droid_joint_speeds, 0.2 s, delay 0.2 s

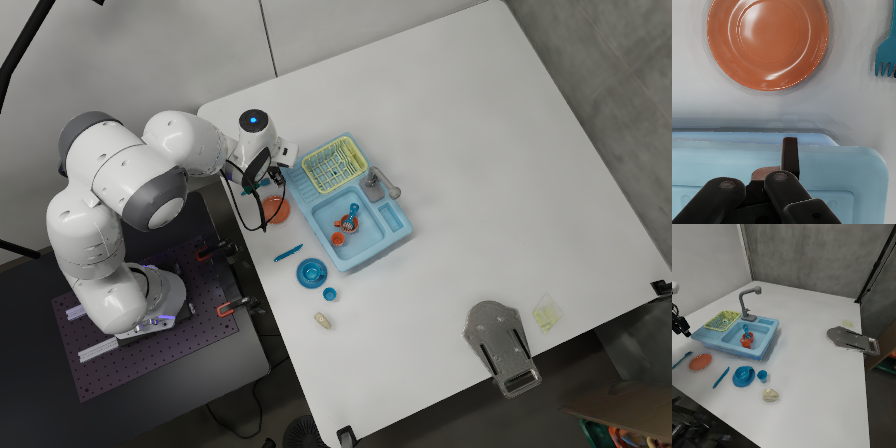R joints 12 23 11 -141 -17 162 33, 428 207 149, 1 -1 -100, -11 99 -1, 53. Camera 380 -343 1449, 11 25 -96, 91 -42 0

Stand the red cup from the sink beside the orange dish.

[-0.45, 0.15, -0.11, 0.19, -0.02, -0.01, -0.57, 0.38]
